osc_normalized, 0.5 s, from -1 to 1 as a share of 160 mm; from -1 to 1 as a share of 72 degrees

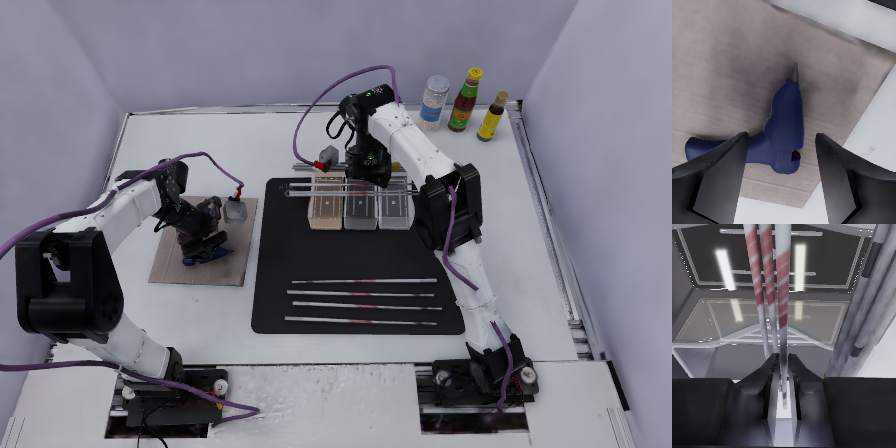R 431 -135 82, 0 0 -100, 100 -5 -1, 6. L 301 269 54, 6 -34 -94, -97 -26 3, 53. Camera -98 -26 857, 48 0 -88, -4 -100 -2

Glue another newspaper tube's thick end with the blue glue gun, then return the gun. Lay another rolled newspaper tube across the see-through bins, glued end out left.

[-0.002, 0.000, -0.002, 0.000, 0.000, 0.000, 0.92, -0.002, -0.003, -0.011, 0.000, 0.000, 0.000, -0.22]
